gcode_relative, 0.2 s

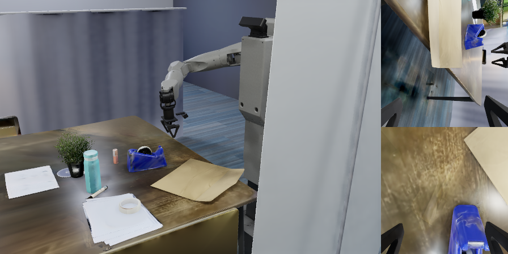R 560 -162 157, -9 2 -100, 25 97 0, 89. L 248 292 113, 75 -53 -38, 16 -41 90, 89. Base. Head 0 58. Camera 1564 1484 895, -53 -77 -34, -82 57 0

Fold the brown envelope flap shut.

T1 G91 G1 X0.0 Y0.0 Z0.0 A0.0 B0.0 C0.0 S89.1
T2 G91 G1 X0.0 Y0.0 Z0.0 A0.0 B0.0 C0.0 S89.1
M100 (base) 9.8 0.9 0.0
